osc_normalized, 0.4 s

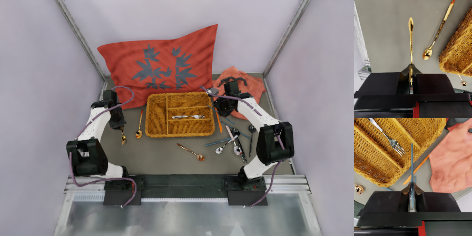R 353 -212 111, 39 29 -87, 72 -69 9, 5. L 274 335 112, 27 9 -96, 28 -96 -1, 3. Camera -165 -2 963, 50 4 -86, 0 -100 -4

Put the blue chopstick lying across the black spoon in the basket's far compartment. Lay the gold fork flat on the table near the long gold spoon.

[0.200, 0.275, -0.011, -0.013, -0.032, 0.300, 1.00, 0.178, 0.277, -0.008, -0.004, 0.004, -0.149, 1.00]
